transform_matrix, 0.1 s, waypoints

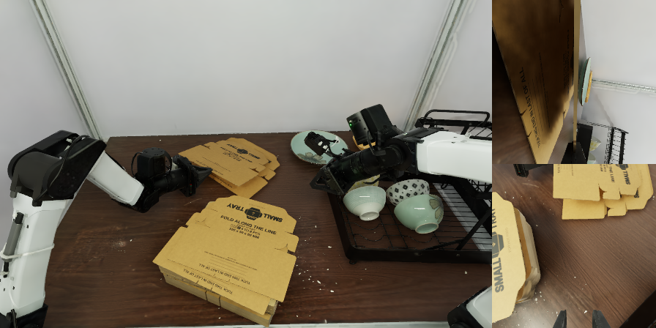R 324 -176 160, 40 55 -73, 76 -65 -8, 23. L 483 110 61, 61 -75 -25, 20 -15 97, 1. Camera -191 -15 654, 76 1 -65, 0 -100 -2
right matrix: 0.518 0.757 0.398 0.324 0.523 -0.648 0.553 -0.176 0.677 -0.079 -0.732 0.160; gripper: 0.023
left matrix: 0.768 0.200 0.608 0.483 0.638 -0.154 -0.755 0.110 -0.057 0.968 -0.246 0.061; gripper: 0.001

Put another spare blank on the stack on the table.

right matrix: 0.512 0.758 0.404 0.324 0.523 -0.649 0.553 -0.176 0.681 -0.072 -0.728 0.160
left matrix: 0.800 0.164 0.578 0.482 0.599 -0.140 -0.789 0.098 -0.048 0.976 -0.211 0.069; gripper: 0.000
